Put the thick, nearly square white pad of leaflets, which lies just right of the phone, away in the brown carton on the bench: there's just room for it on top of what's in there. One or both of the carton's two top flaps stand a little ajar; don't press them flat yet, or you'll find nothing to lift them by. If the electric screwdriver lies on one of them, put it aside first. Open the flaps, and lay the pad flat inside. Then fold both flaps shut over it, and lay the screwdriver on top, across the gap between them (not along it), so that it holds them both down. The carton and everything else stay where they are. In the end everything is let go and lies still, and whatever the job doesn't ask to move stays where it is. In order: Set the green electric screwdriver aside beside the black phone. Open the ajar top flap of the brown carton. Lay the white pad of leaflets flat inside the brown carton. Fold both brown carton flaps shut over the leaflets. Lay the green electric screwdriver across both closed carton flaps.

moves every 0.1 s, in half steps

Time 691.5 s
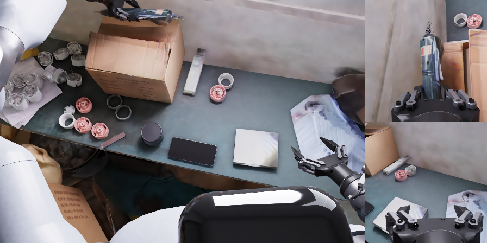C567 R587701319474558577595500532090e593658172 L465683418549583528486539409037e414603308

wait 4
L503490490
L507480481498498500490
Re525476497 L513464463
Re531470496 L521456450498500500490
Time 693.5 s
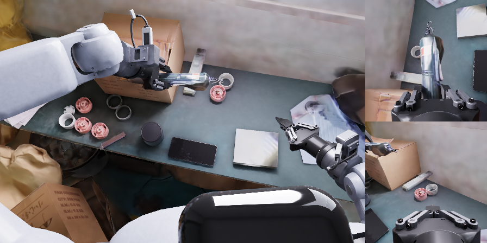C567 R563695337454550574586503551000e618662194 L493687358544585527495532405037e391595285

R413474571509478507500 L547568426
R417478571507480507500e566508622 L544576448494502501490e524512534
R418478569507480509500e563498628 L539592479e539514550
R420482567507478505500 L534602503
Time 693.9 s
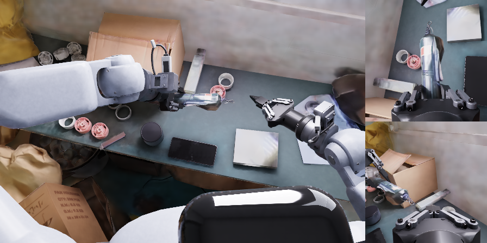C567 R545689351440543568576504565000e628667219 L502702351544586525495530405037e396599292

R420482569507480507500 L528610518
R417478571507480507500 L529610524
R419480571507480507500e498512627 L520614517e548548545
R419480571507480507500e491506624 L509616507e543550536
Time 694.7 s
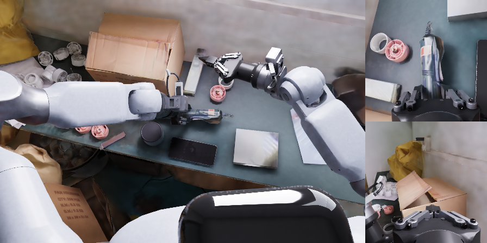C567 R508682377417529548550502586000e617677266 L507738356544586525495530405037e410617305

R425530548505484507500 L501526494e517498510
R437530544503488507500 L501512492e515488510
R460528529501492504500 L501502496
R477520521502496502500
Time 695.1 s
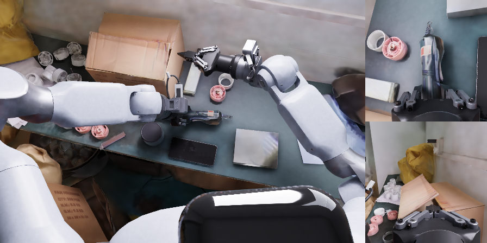C567 R494686383412524540541500591000e608679278 L506740356544587525495530405037e411616306

R496514516 L503504494
R505508509 L503504494
R509504505 L503502496
R510504503
R510504503
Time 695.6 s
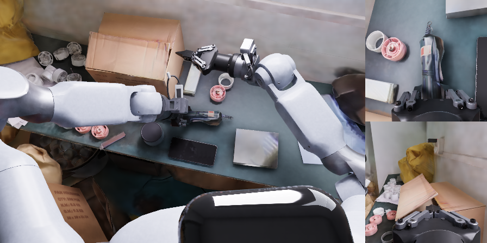C567 R494687385411524539541500591000e606679279 L507740356544587524495529405037e412616307

R508504503
R504502501
hold
hold
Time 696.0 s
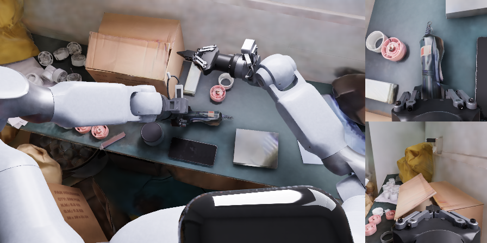C567 R494687385412524540541500591000e607679279 L507740356544587524495529405037e412616307

hold
hold
L500504500500500500522
L500506500500500500522
L498504500500498500520
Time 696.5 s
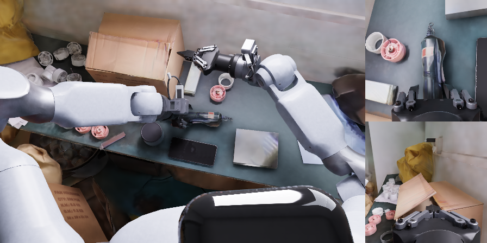C567 R495687385412524540541500591000e607679279 L507740356544586524494530405054e412616307

L496502501500498500507
L492494497e502482502
L491488495e498476500
R485504508 L485478494
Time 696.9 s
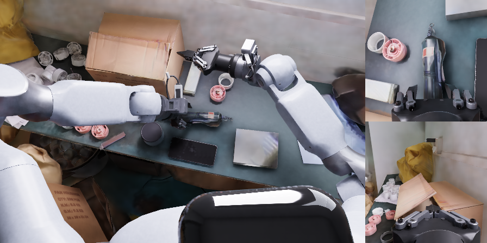C567 R494687385412524540541500591000e606679279 L507738355545586525495530405058e411613306

R469510516 L481472491
R461510519 L464448481
R465508519 L454428467
R464502515 L471448460491478489460
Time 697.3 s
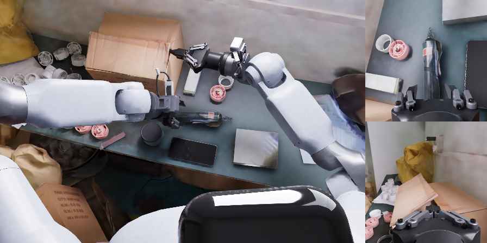C567 R487689388412524540541500591000e602680282 L501727351545585526499529404053e403607300

R462500513 L491480452483458477460
R470468482 L498498441478454473460
R481434451 L500496443478452471471
R479424422 L497496447478452471483
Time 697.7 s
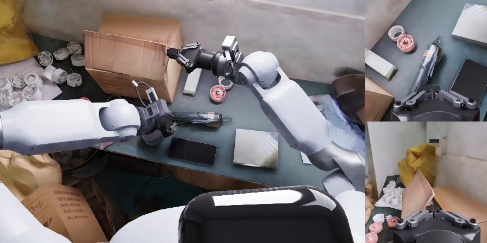C567 R482682383412525541542501591000e601681282 L500725342552579531537512408002e392614289

R476438412 L500496445478452471500
R474470401 L499494447478452473500e471518460
R474488397 L502494444478454471500e478510467
R478518400 L498498443478454473500
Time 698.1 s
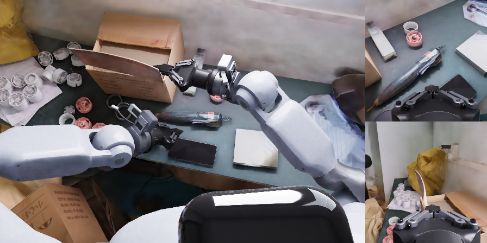C567 R477678364412524541542500591000e603684272 L500723333556573540568487428000e386619281

R479536406 L494502441476452472500
R488534472493510495500 L500496441478452471500e487512476
R499520536488524488500 L502496444478452473500e494506487
R504502569490528488500e464504539 L499500447479462477500
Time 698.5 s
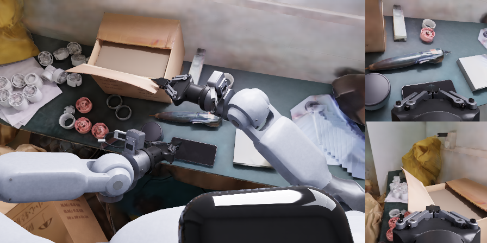C567 R476684362419532549552503585000e601687268 L500721323555567549583462459000e383622276

R504502569490528488500e476492555 L501498452483466479500
R506512570488528486500 L497502465488474486500e503500507
R501514565488526486500 L504500472491486489500e509488521
R505522565488526482500e506434602 L500502488495496495500
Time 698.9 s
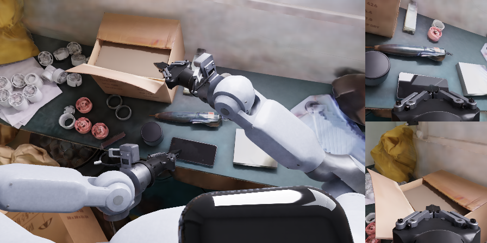C567 R477687376434544561570506571000e599681283 L500721318553566553584451476000e383623276

R501528563488526482500e485444589 L499502494
R500534561490528484500 Le514478528
R498538558490528486500 Le519474535
R496544554486526486500e442478552
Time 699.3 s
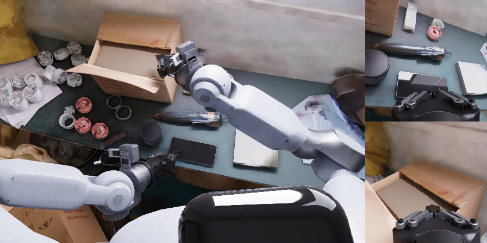C567 R478695388454557568584503555000e592675296 L500721318553566553584451476000e385619279

R500542559488528484500e436478552
R501534547495516491500 Le515482524
R502532531 Le518480531
R513520536e512466526
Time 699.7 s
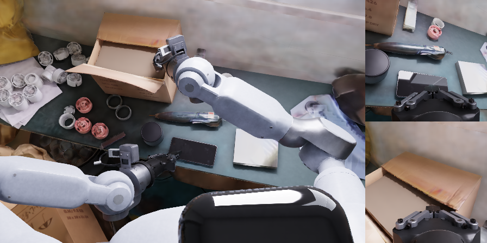C567 R478702396463562569589501546000e585671303 L500721317553566552584451476000e386618282

R511502540e513454536
R511480540
R508474529
R509448536e507452533 Le512490516
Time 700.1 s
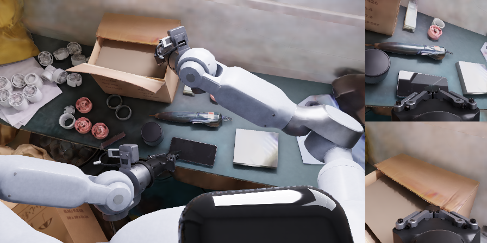C567 R478700401462563568588502548000e587664308 L500721317553566553584451477000e387617282

R509426540e508438542 Le510492516
R516408555504504499500
R518412557
R512426558
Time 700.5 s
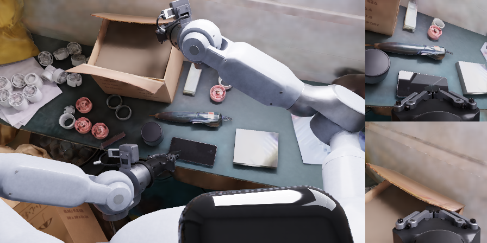C567 R481684411464562569589501546000e587653315 L500721317553566552584451477000e387616284

R510440560e501432533
R510464546e508432527
R513472536
R506492515
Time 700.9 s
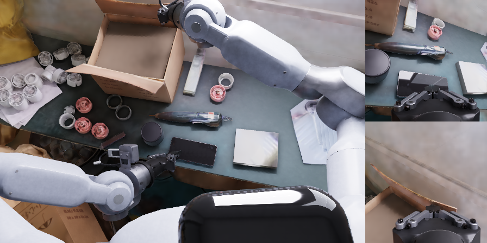C567 R483677418464562570589501546000e587644319 L500721317553566553584451477000e388616284

R501498506e503488505
Re504490503
R502496502
hold
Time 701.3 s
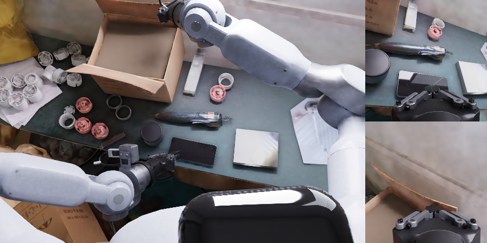C567 R483677419464562570589501546000e588642320 L500721317553566553584451477000e388616284

hold
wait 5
R510500489500496498500
R519502478500494498500
R536504463498490498500
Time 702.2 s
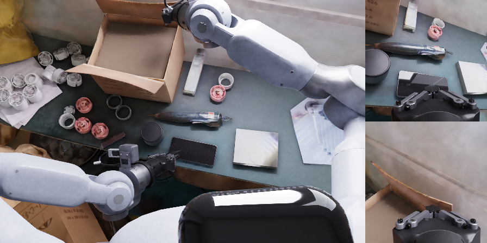C567 R486676416462562568587500549000e593641318 L500721317553566553584451477000e388616284

R542508447497486495500e573462482
R558510433497484493500e591450472
R565506424499480492500
R570510417497480493540
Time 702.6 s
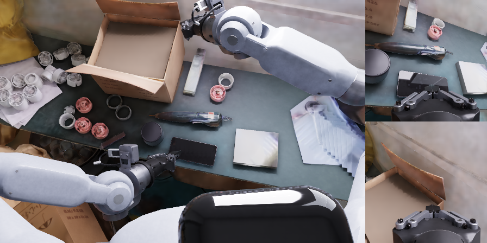C567 R499678402456565562581498559004e610634311 L500721317553566553584451477000e388616284

R568512417497480493540
R568516419497480493540e583456441
R570522417497480492537e577450438
R574524422497480492524
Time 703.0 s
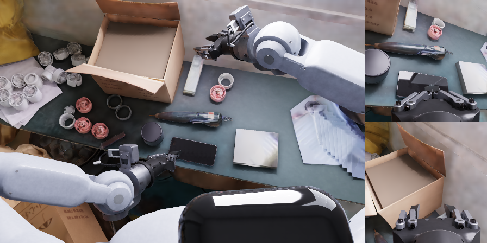C567 R514681386451569554571496570057e627627298 L500721317553566553584451477000e388616284

R570530421495480493512
R571534425495480493500
R571534425497480493500
R573536427497482493500e545466428
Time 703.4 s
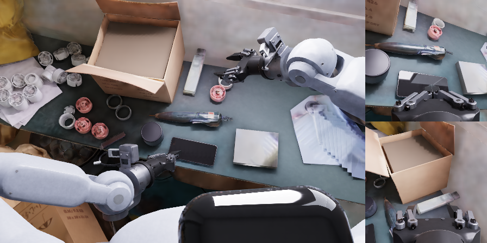C567 R527687373447572545561495579064e638623284 L500721317553566553584451477000e388616284

R571536425495482493500e538468429
R573536425495480491500
R571536425497480493500
R571534427497482493500
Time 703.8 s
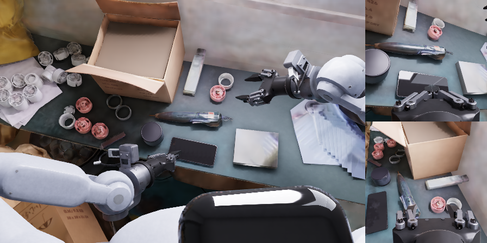C567 R544695355445576534546494588064e646617267 L500721317553566553584451477000e388616284

R573536425495482493500
R571536427495482493500 L514502504504502503500
R573536427495482493500 L527502510505504505500
R571536425495482493500 L548506517509510507500
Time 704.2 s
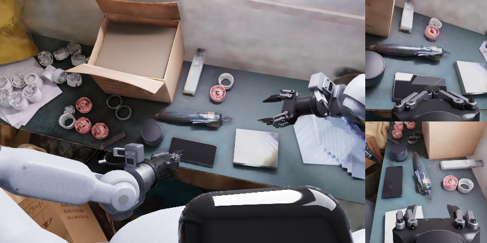C567 R557701342444579525534494594064e649614254 L502721318553566553584453474000e390617288

R575538428495482493500 L561508527513514510500
R575538428495482493500 L580508534514518512500
R577538430495484493500 L593510541518518515500
R567552443497488495500 L599512540520520515500
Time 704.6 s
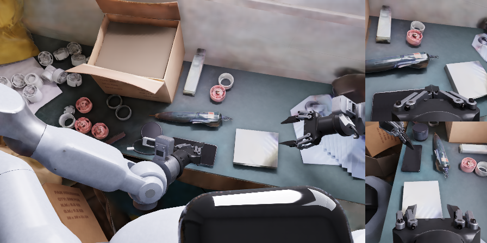C567 R574710326445583515519495598064e650612242 L520723325553565554584466458000e409621304

R559566456497490495500 L596518534518522515500
R544574472496496497500 L576532521511512508500
R532576486 L559546508
R521560493 L536544499e554532518
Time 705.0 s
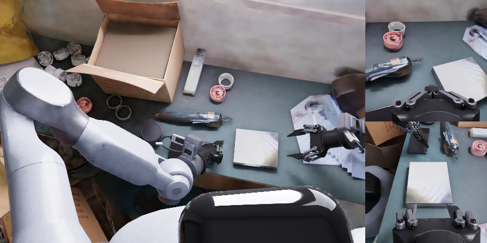C567 R581723321446583512516496599064e650612242 L535730328554564554582473450000e425627313

R515542494 L526526500e539518512
R508520499 L510514501
R505508497 L502506502
hold
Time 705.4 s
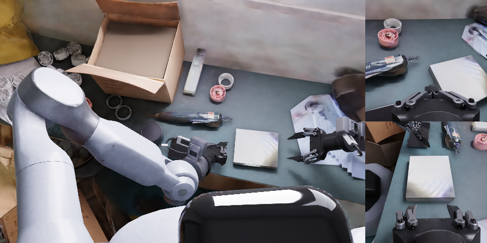C567 R583727320446583512516496599064e650613245 L537732328554564554582473449000e430629314

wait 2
R490526501 L512522500
R478550501 L524540499
R474540496 L527532498
R480520497 L520514499
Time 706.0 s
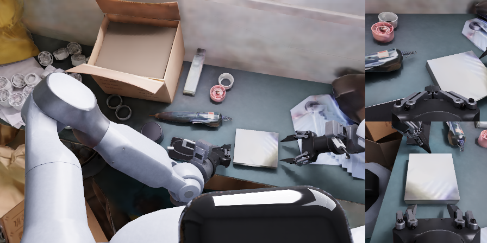C567 R579733321446583512516496599064e650614250 L542738328554564554582473449000e434634314

R481508503 L520502499
R478504501 L520500499
R484500500 L514498500
R490500499 L508498497
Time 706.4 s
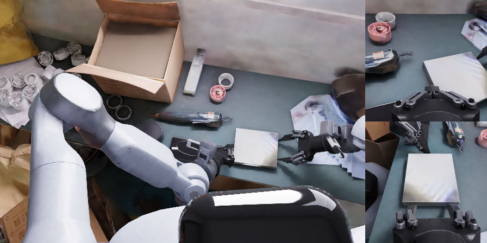C567 R577734322447584512516496599064e649615251 L544738328553564555583474450000e437635315

R492498499 L507498497
R492498499 L507498497
R492498499 L507498497
R492498499 L507496495
R492498499 L507498497
R492498499 L507498497
R494498499500500500517 L505498497
R490500499500500500517 L507498497
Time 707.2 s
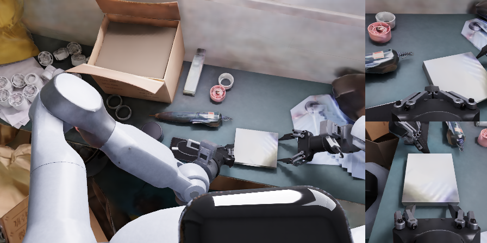C567 R577735322447584512517496599073e649615251 L544738329553564555583474450000e437635315

R490498499500498502512 L508498497
R492498499 L507498497
R492496499 L507498495
R492496499 L507496495
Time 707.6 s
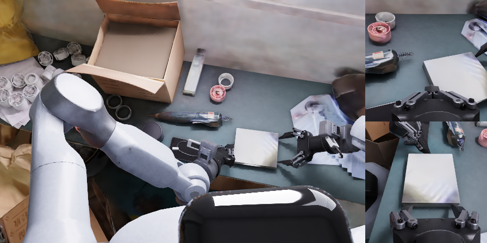C567 R577735322447584512516496599080e649615252 L544738329553564555583474450000e437635315

R492496499 L507496495
R484494502 L521494493
R482492501 L523490493
R480480499 L523476493
R478466499 L521464491
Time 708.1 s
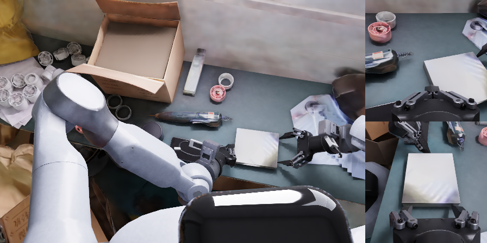C567 R577734321449585512517497598081e650615251 L544738328551566555584475452000e438634315

R477440503 L521438491501504496500
R475422505 L523418493501504496500
R475444507503498505500 L523438495501504494500
R475474505503498505500 L523468493503506494500
